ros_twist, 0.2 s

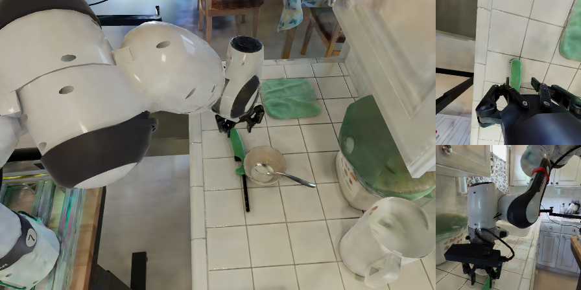R 541 320 66, 2 5 -100, 99 15 2, 64. Camera 416 -238 834, 6 56 -83, 99 -11 0

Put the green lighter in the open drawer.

twist: {linear: {x: -0.005, y: 0.005, z: 0.001}, angular: {x: 0.00, y: -0.01, z: -0.01}}
gripper: {position: 0.065}
